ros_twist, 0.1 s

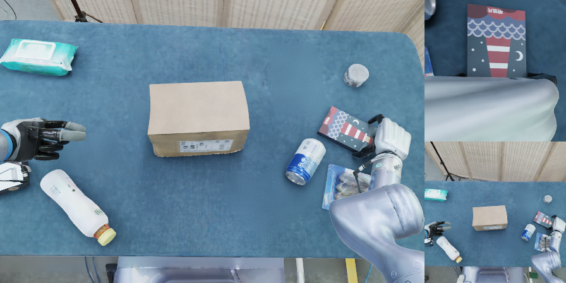R 480 -431 19, 35 34 -87, 86 -48 16, 95, tips -15 79 127, -23 162 129, -26 82 77, -42 82 68, -57 81 56. L 398 263 178, 34 -92 -21, 55 37 -75, 54, tips 8 90 120, 24 136 140, 34 77 102, 40 80 69, 56 80 59. Camera 148 7 758, 38 -3 -92, 2 -100 4

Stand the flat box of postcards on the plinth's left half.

right_twist: {linear: {x: 0.006, y: 0.004, z: -0.024}, angular: {x: 0.27, y: 0.33, z: 0.02}}
right_gripper: {position: 0.101}
right_thumb: {thumb_x: 0.000, thumb_y: 0.000, thumb_z: 0.000}
right_index: {index_x: 0.000, index_y: 0.000, index_z: 0.000}
right_middle: {middle_x: 0.000, middle_y: 0.000, middle_z: 0.000}
right_ring: {ring_x: 0.000, ring_y: 0.000, ring_z: 0.000}
right_little: {little_x: 0.000, little_y: 0.000, little_z: 0.000}
left_twist: {linear: {x: 0.000, y: 0.000, z: 0.000}, angular: {x: 0.00, y: 0.00, z: 0.00}}
left_gripper: {position: 0.060}
left_thumb: {thumb_x: 0.000, thumb_y: 0.000, thumb_z: 0.000}
left_index: {index_x: 0.000, index_y: 0.000, index_z: 0.000}
left_middle: {middle_x: 0.000, middle_y: 0.000, middle_z: 0.000}
left_ring: {ring_x: 0.000, ring_y: 0.000, ring_z: 0.000}
left_little: {little_x: 0.000, little_y: 0.000, little_z: 0.000}
